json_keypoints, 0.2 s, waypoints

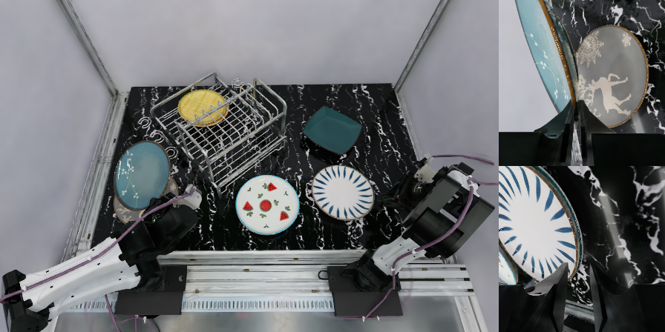R 231 -405 66, 45 39 -80, -35 -75 -56, 20. L 189 288 157, 89 21 -40, -21 -60 -77, 5. Camera -169 11 963, 50 1 -86, 0 -100 -1
{"right": {"points": [176.7, -451.6, 162.3, 237.8, -389.5, 77.4, 223.8, -419.9, 54.7]}, "left": {"points": [81.5, 263.3, 205.0, 186.0, 280.5, 147.3, 191.1, 295.3, 166.3]}}

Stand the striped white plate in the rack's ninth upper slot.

{"right": {"points": [171.1, -445.0, 165.0, 228.6, -378.7, 80.8, 213.8, -407.8, 57.3]}, "left": {"points": [76.5, 274.6, 175.2, 175.9, 308.9, 116.5, 180.3, 319.0, 133.2]}}
